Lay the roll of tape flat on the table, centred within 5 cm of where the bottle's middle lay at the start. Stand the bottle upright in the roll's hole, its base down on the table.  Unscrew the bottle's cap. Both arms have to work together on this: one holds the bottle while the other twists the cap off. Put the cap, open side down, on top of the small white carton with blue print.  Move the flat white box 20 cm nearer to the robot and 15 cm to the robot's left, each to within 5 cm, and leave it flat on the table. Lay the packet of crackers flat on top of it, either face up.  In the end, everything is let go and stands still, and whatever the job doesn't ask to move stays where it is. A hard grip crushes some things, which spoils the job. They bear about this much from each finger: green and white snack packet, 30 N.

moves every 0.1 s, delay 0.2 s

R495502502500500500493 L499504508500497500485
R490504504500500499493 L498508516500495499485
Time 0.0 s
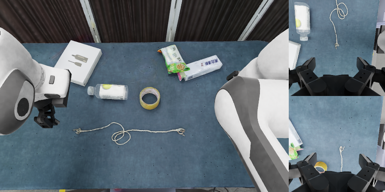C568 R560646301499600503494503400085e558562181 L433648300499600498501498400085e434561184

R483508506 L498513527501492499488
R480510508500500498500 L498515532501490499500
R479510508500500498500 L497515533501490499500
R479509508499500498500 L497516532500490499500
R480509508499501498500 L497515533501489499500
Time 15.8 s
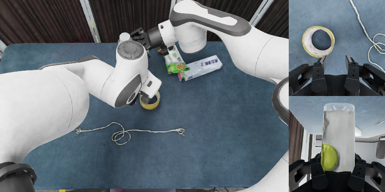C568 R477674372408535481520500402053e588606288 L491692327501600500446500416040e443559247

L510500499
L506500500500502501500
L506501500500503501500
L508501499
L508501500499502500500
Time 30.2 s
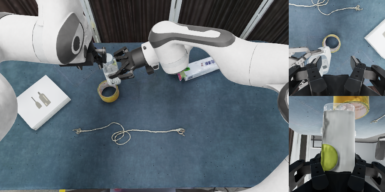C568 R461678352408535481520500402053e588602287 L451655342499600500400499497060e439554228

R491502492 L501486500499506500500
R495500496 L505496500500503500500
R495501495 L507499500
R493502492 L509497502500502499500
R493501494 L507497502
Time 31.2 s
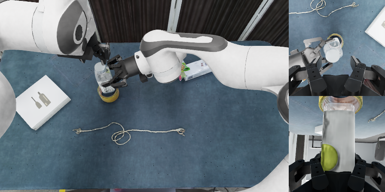C568 R454680344408535481520500402053e587602287 L456648343499600500401499513060e439554228

L502500500
hold
hold
hold
hold
hold
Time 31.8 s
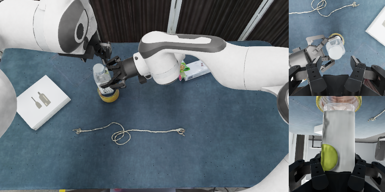C568 R453681343408535481520500402053e587602287 L457647344499600500401499513060e439554229

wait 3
R499503500 L500503500
R499506500 L499506500
R499507501 L499507500
R500508501 L499507501
R500507501 L500507501
R500507500 L500507501
R500507500 L500507501
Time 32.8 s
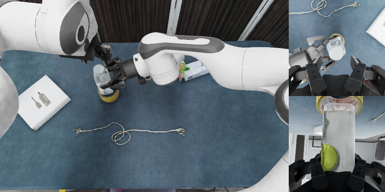C568 R453683343408534481520500402053e587604288 L457650344499600499401500513060e439554229

R500508500 L499507500
R500508500 L499506500
R500508501 L499507501
R501507501 L500507501
R501507501 L500507501
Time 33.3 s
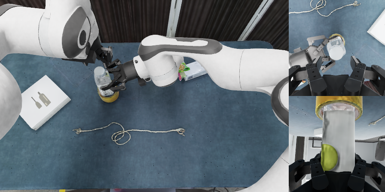C568 R453686343408534481520500402053e586606289 L457653344500600499401500513060e439554230

R500508500 L500507500
R500508500 L499507500
R500507500 L499507500
R500507500 L499507501
R500508500 L500507501
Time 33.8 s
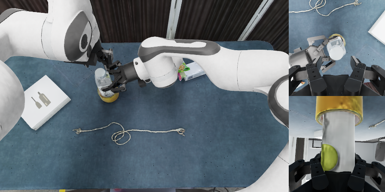C568 R453689343408534481520500402053e586608290 L457656343500600499401500513060e439555231

R500508500 L500506501
R501508501 L500507501
R501507501 L499507501
R500507500 L499507500
R500507500 L499507500
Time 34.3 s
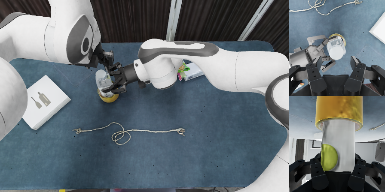C568 R453692343408534481520500402053e586609291 L457659344500600499401500513060e438555233

R500508501 L500507500
R501507501 L500507501
R500508500 L500507501
R500508500 L499507501
R500507500 L499506500
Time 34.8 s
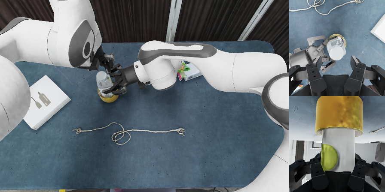C568 R453696343408534481520500402053e585611291 L457663344500600499401500513060e438555234

R500504500 L499504500
R500500500 L500500500
L500500500
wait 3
L499508500
L499516500
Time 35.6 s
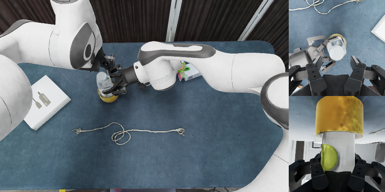C568 R453697343408534481520500402053e585612292 L457665344499600499401500513060e438555235

L499524501
L500526502
L500522502
L500518501
L500510501
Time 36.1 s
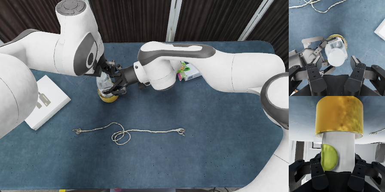C568 R453697343408535481520500402053e585612292 L456674344499600499401499513060e437556239

L500504501500500500460
L500500501500500500460
L500500500499500500460
L500500500499500500460
L500500500500500500461
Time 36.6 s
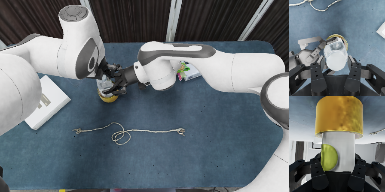C568 R453697343408535481520500402053e585612292 L456677344499600500401499513044e437557242

L500500501500500500463
L500500501500500500463
L500500501500500500463
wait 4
L500500500500476500490
L500499500500453500490
L500499500500449500490
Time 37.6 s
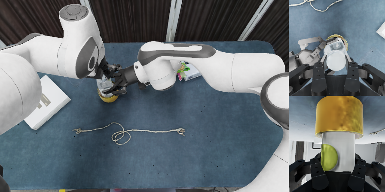C568 R453697343408535481520500402053e585612292 L456677344500600499400500506038e437557242

L500499500500469500490
L500499500500467500490
L500499500500452500490
L500498500500449501490
L500498500500469501490
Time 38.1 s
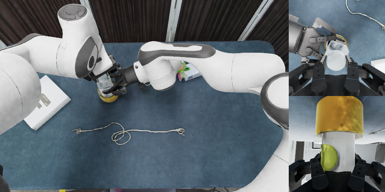C568 R453697343408535481520500402053e585612292 L456677343501600499425500433038e437557242

L500498500500467501490
L500498500500452500490
L500498500501449501490
L500500500501468501490
L499502499500467501490
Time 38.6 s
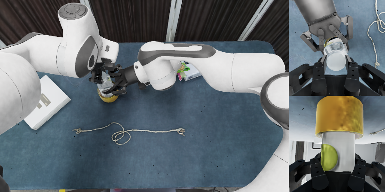C568 R453697343408535481520500402053e585612292 L457676343501600499496499400038e437557242

L499500499500473500490
L499497499500488500490
L499493499500492500490
L499489499500490500490
L499486500500489500490
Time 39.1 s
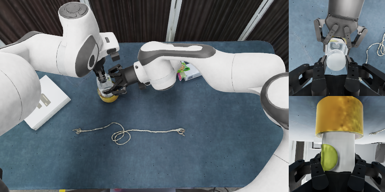C568 R453697343408535481520500402053e585612292 L457675343500600499540499408038e437556241

L499486500500489500490
L500493498500494499490
L502498497
L502501497
L501500497
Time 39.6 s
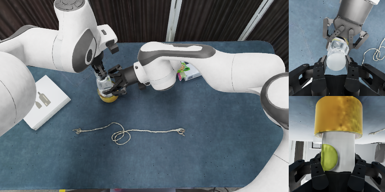C568 R453697343408535481520500402053e585612292 L456670344500600500553499415038e437556239

L501500498
L501500498
hold
hold
hold
hold
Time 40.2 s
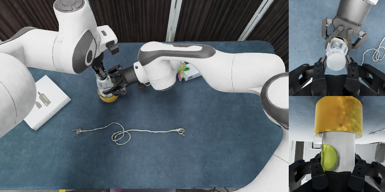C568 R453697343408535481520500402053e585612292 L457671343501600500553499415038e437556238

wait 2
R500500500500500501532
R500500500500500501532
R500500500500500501532
R500498499499500501524
R507494501500500500515
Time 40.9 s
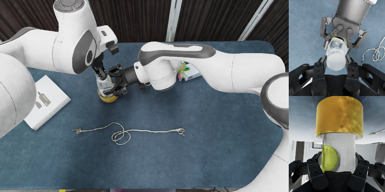C568 R453697343408534482520500402066e585612292 L457671343501600500553499415038e438556238

R515490503500500500506
R526485504
R531483503
R530484499
R527485495
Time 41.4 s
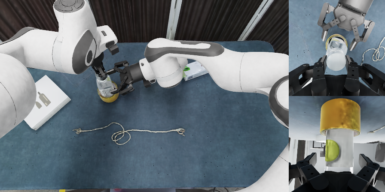C568 R460693345408534482519500402085e589608289 L457671343501600500553499415038e438556238

R523487486
R522488480
R520488472 L505495501500502500490
R518488470 L510491503500504500490
R518489470 L522494506500507501490
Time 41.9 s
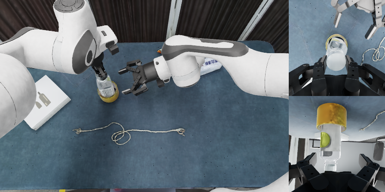C568 R474686340408534481520500402085e598600280 L457671343501600500553499415038e438556239

R518489471 L530500507499510501490
R519489471 L535506510499511500490
R518489470 L532505511499510500490
R518489470 L529503511500510501490
R518489470 L531503509500511501490
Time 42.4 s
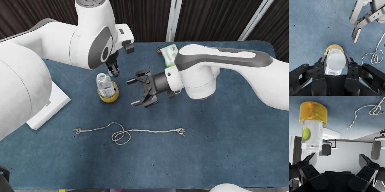C568 R483681325408534481520500402085e606591268 L470670347501600500538499408038e439557243

R519488470 L533505510500511500490
R519488470 L531505511499511500490
R518488470 L531505511499511501490
R518489470 L532504510500511501490
R518489471 L532505510500511501490
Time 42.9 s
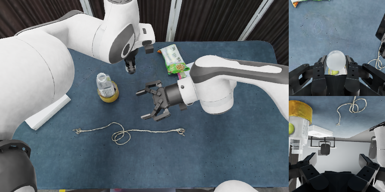C568 R493675311408534481520500402085e611583252 L487672351501600500518499402038e442561252

R519489471 L530507510500510501490
R511493482 L530509511500510501490
R503498493 L531509511501511500490
R497501501 L531509510501511500490
R498501501 L530510511501510500490
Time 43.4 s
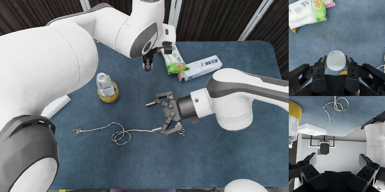C568 R501671299408534482519500402085e613577236 L504675356501600500498500400038e446567262

L530512511501510501490
L531512511501510501490
L531511510501510501490
L530510510500510500490
L529511510500510500490
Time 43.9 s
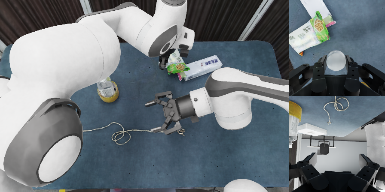C568 R500671299408534482520500402085e613577236 L520681361502600502479502402038e451575271

L530512511501510501490
L531512511501511501490
L532512510501511501490
L530511511501510500490
Re496496501 L529511511501510501490
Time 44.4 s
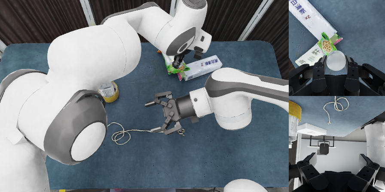C568 R500671299408534482520500402085e613577236 L536686365503600503459504409038e459586279

Re495496501 L530511510501510501490
L531512511501510501490
L531512511501510501490
L530512511501510501490
L526515509501509501490
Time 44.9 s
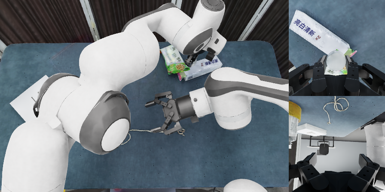C568 R500671299408534481520500402085e612576236 L552692370505600504443506418038e468600284

L520519508501507501490
L509526505501503501490
L503529504
L500525501
L500519501
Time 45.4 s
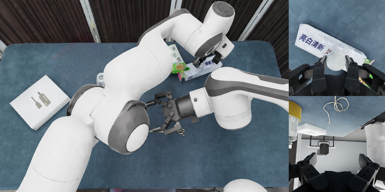C568 R500671299408534481520500402085e612576237 L562702373505600504433507426038e477617286

L500509501
L500503501
L500500501501500501514
L500500500500500501513
L499501500500500501513
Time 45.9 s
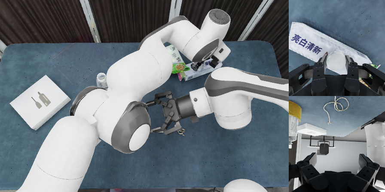C568 R500671299408534482520500402085e612576236 L563708374505600505433507426038e478620286

L499501500500500500507
L500493500
L500484500
L497474500500501501534
L494472500500502502534
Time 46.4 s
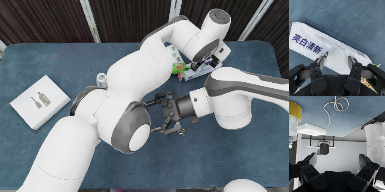C568 R500671299408534482520500402085e612576236 L563706374505600505433507426050e478619286

Re495496501 L486484504501507502531
Re495496501 L478495507501511503524
L471503510502512503515
L471503511502513503507
L472502510502514504500
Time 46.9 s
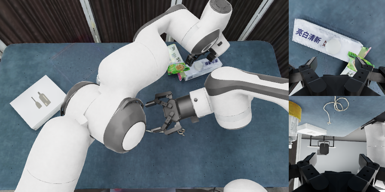C568 R500671299408534482520500402085e611575236 L556698377502600506425506434082e475612286

L472502510502514504500
L484502506502508502500
L485501504502506502500
L485501505502508503500
L482501507502508503500
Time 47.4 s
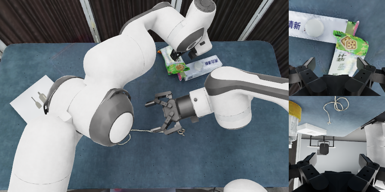C568 R500671299408534481520500402085e610575236 L543699382498600510413503452085e468607288

L488501505501505501500
L492501502501504501500
L493501502500504501500
L490501504501504501500
L491501504501504501500
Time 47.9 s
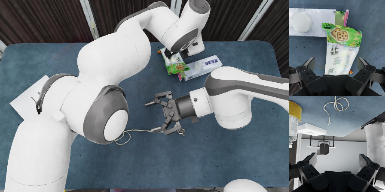C568 R500671299408534482520500402085e610575237 L537699384496599512408501462085e465605288

L494500501501504501500
Re495496501 L494500501500503501500
Re495496501 L492500503501503501500
L493501503
L498500500
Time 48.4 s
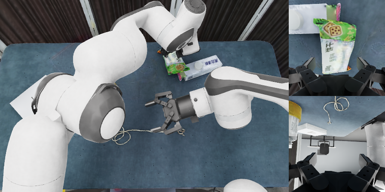C568 R500671299408534482519500402085e610575237 L533700386496599513405500468085e463603288

hold
hold
hold
hold
L499503500
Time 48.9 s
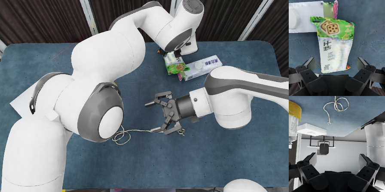C568 R500671299408534482520500402085e609574237 L532700386496599514405500469085e463603288

L499506500500501501500
L500507501
L501507502
L501507502
L501507502
L501508501500501500500
L501507502
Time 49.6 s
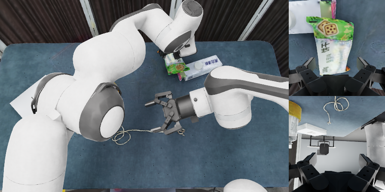C568 R500671299408534482520500402085e609574237 L532703386495599514405499470085e463604289

L501506502500501499500
L501507502
L501508501
L501508501500501500500
L501507501
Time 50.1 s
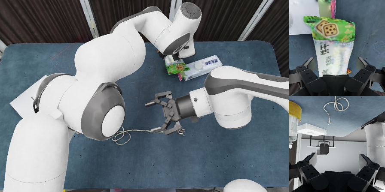C568 R500671299408534482520500402085e609574237 L532706386495599514404500471085e463606290

L501507502
L501507501
L501507502
L501507501
L501507501
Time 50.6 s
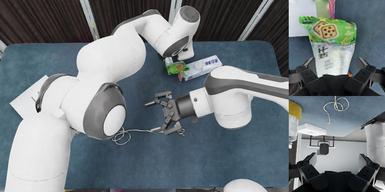C568 R500671299408534482520500402085e609574237 L532710386495599513404499471085e463608290

L501508501
L501507502
L501506502
L502507502
L502508501
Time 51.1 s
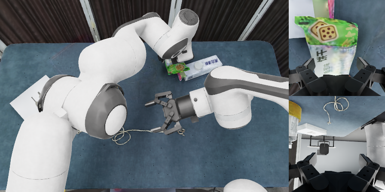C568 R500671299408534482520500402085e609574237 L532713386495599513404499471085e464609291

L501508501
L501504501
hold
hold
hold
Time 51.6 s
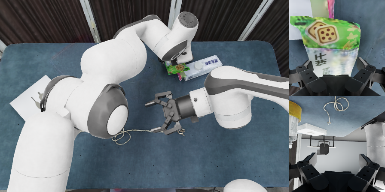C568 R500671299408534482520500402085e609574237 L532715386495599514404500471085e464611291

hold
L501500500501499497500
L501500500502498494500
L499501499502498492500
L498500497501499492500
L500499497500500496500
L501499497
L502499499500500500488
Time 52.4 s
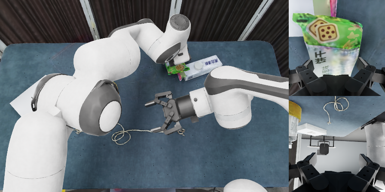C568 R500671299408534482520500402085e609574237 L532716386505598517405510469085e460608292

L501499500500500500488
L499500500500500500491
hold
hold
hold
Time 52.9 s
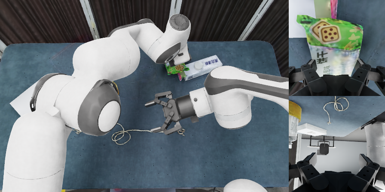C568 R500671299408534482520500402085e609574237 L532715386505598517405510469073e460607291

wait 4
L500497499
L500493499
L499482498
L499472498
L497463496
L497461494
L489463487
L481465482
